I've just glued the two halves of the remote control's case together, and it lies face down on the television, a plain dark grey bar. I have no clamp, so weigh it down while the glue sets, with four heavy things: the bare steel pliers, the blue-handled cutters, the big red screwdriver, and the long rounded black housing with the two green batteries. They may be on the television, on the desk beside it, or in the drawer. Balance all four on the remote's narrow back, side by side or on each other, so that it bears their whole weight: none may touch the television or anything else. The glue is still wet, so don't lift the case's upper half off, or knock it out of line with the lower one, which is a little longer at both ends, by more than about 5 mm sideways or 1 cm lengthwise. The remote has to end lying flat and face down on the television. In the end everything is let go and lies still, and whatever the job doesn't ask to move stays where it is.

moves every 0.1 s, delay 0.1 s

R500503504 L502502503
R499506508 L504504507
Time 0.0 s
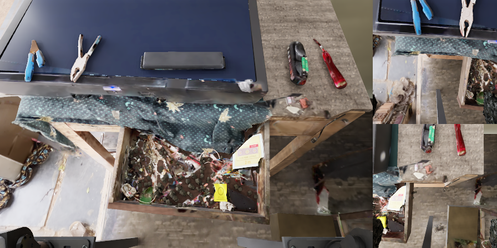C565 R589563307500588547600501498094 L411565307499590544600501500094

R497517521499501500500 L510511519499501500494
R496528533498502500500 L515518530499502500494
R495539546498504500492 L519527541499502500481
R497544552499506499492 L520533547499501500484
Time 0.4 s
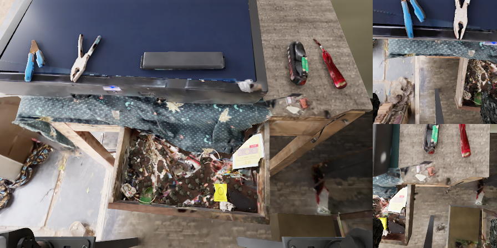C565 R587571314498590543600502499091 L416571313502591541600499497082

R498545556501507499488 L520533550500501501476
R498544557502507499492 L520533552501501501483
R498543558503507498489 L520534552502501501485
R498544558503507498493 L520535552502501501493
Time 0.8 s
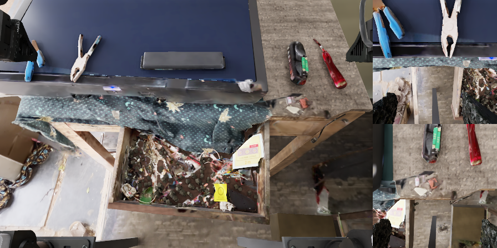C565 R585587329500592540600502496076 L423583328504593537600498493055

R497545557503507498493 L518534548
R498546556502507498500 L516531544502500501500
R498546554502507498500 L510521533503499501500
R497543554502507498500 L506512523503499501500
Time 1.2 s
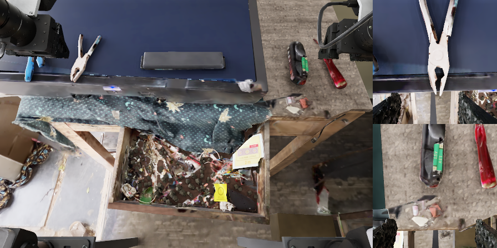C565 R584605344502593536600501492070 L429596340505594534600498491052

R498532551504506498500 L502501515504499501500
R499523548506505499500 L501497510504499501500
R500512535506504499500 L501498507
R501505525505503499500 L501499505
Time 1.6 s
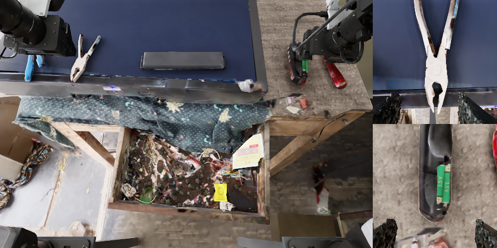C565 R583618356503593536599501488070 L429596342505593537600498491052

R500499516504503498500 L501499504
R500496512503502498500 L500500503
R500496510503502498500 L500500503
R500497508502502499500 L500500502
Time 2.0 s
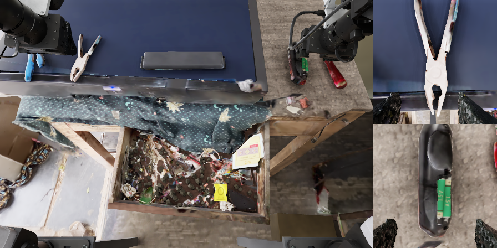C565 R583618358504593538599501487070 L430596343504592538600499491052

R500498508
R499499507
R499499506
R499500503
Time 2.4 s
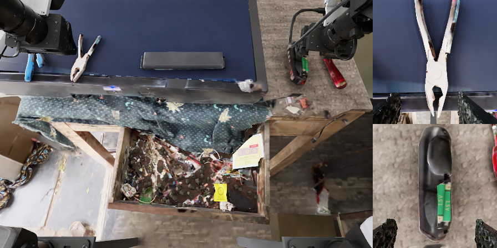C565 R583618360505592539599501486070 L430597343504592538600500492052

hold
hold
hold
hold
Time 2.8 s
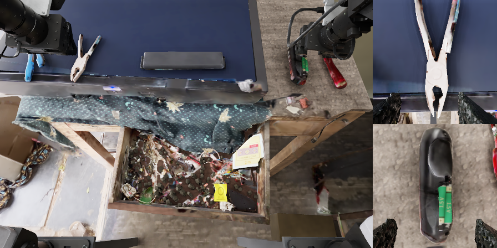C565 R583618360505592539599500486070 L430597343504592538600500492051

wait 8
R501503502 L500502503
R501507503500499500500 L501504504
R502516508 L503512509
R503524511500498500500 L505518513
R503529514 L505523516
R503527515500497500500 L504524516
